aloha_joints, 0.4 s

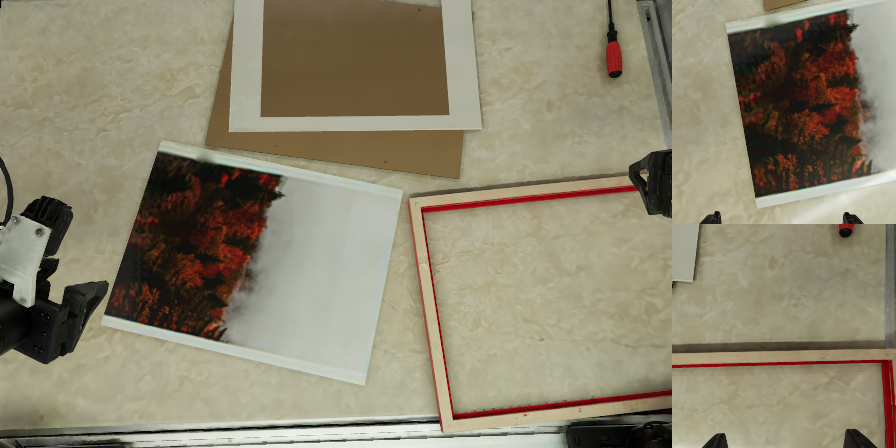R joints 4 77 70 -53 0 0, 335 -376 202, 49 3 -87, 7 -100 0, 60. L joints -25 57 59 -58 0 0, 230 290 213, 50 -23 -84, -44 -90 -1, 59. Camera 141 9 758, 25 -1 -97, -4 -100 0
[-0.445, 1.000, 1.029, -1.017, -0.009, 0.008, 0.63, 0.077, 1.352, 1.229, -0.925, 0.007, 0.002, 0.64]

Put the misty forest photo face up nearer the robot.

[-0.444, 1.002, 1.023, -1.001, -0.008, -0.002, 0.63, 0.077, 1.352, 1.229, -0.925, 0.007, 0.002, 0.64]
